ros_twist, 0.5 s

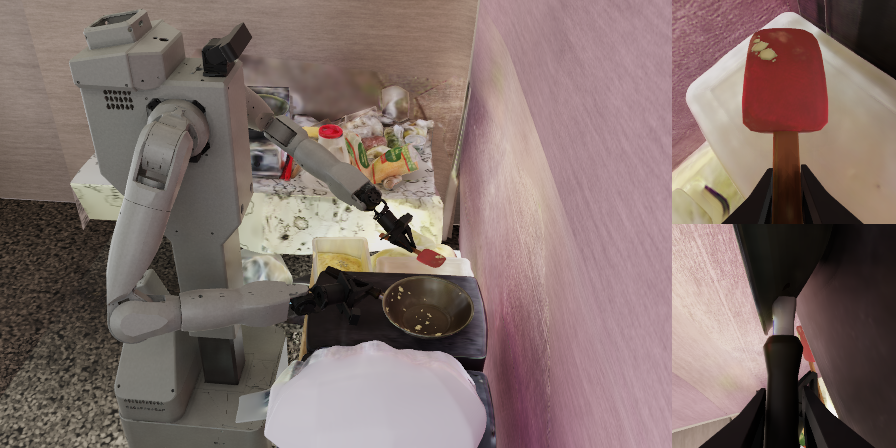R 503 -161 306, 85 50 -17, -23 7 -97, 22. L 635 147 229, 69 -37 -62, -61 -76 -23, 17. Camera 528 -1548 1473, -7 82 -56, 100 8 0

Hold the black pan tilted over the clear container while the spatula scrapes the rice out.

right_twist: {linear: {x: 0.000, y: 0.000, z: 0.002}, angular: {x: 0.00, y: 0.00, z: 0.00}}
right_gripper: {position: 0.000}
left_twist: {linear: {x: 0.027, y: -0.054, z: -0.055}, angular: {x: -0.24, y: 0.19, z: 0.38}}
left_gripper: {position: 0.000}
